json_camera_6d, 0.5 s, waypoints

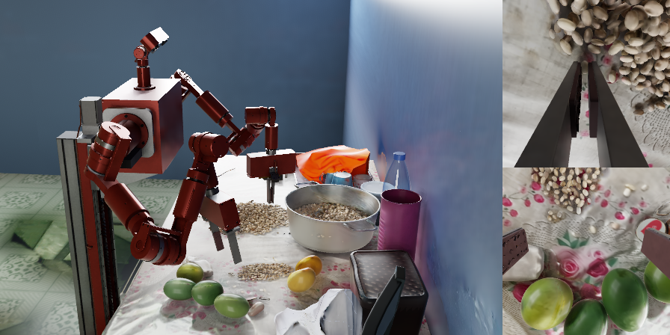R -60 218 1536, 22 92 33, 47 19 -86, 94. L 66 110 2052, 0 94 35, -95 11 -30, 5. Camera 826, 0 -94 -34
{"right": {"position": [-0.060, 0.218, 1.536], "rotation": [0.853, -0.345, 0.390, 0.472, 0.194, -0.860], "gripper": 0.094}, "left": {"position": [0.066, 0.110, 2.052], "rotation": [0.324, 0.331, -0.886, -0.946, 0.110, -0.305], "gripper": 0.005}}

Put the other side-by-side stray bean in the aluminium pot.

{"right": {"position": [-0.060, 0.218, 1.536], "rotation": [0.854, -0.344, 0.390, 0.471, 0.194, -0.860], "gripper": 0.094}, "left": {"position": [0.098, 0.021, 1.969], "rotation": [0.308, 0.116, -0.944, -0.935, 0.220, -0.278], "gripper": 0.000}}
